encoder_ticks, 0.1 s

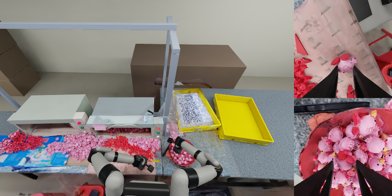R joints -42 53 -59 -103 16 65 -38, 403 -255 58, 0 0 -100, 82 -57 0, 41. L joints -57 37 -100 -115 -13 48 -46, 270 60 27, -1 1 -100, -87 49 2, 27. Camera -105 -12 1255, 69 4 -72, 4 -100 -1
1575,2655,1381,871,2235,2793,1619,41,1399,2465,907,743,1900,2589,1530,27

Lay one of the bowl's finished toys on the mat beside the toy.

1575,2655,1381,871,2235,2793,1619,42,1397,2469,907,740,1897,2584,1538,22
